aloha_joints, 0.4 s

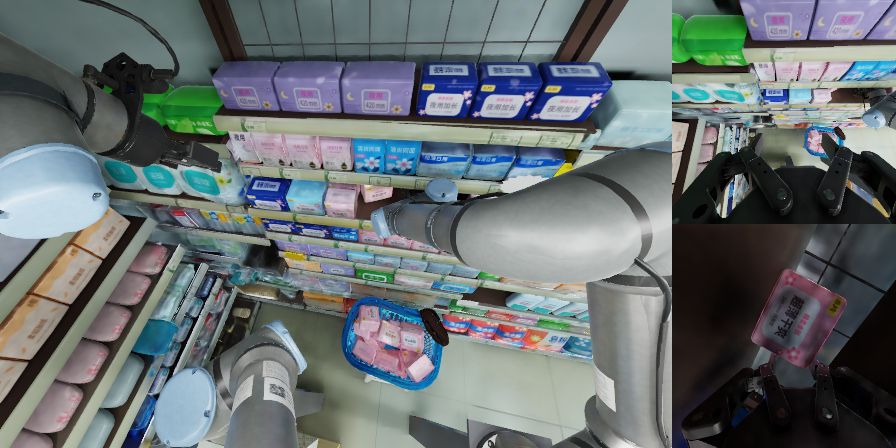R joints -58 -132 -97 -140 -53 66, 782 -159 68, 99 -9 -12, 14 46 88, 52. L joints -46 -54 -111 -84 71 40, 375 360 427, 47 -1 -88, -1 -100 0, 88. Camera 73 -4 764, 52 19 -83, 20 -98 -10
[-0.802, -0.941, -1.937, -1.469, 1.231, 0.695, 1.00, -1.009, -2.311, -1.687, -2.437, -0.927, 1.158, 0.60]

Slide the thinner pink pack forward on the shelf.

[-0.802, -0.941, -1.937, -1.469, 1.231, 0.695, 1.00, -1.001, -2.274, -1.766, -2.399, -0.917, 1.159, 0.60]
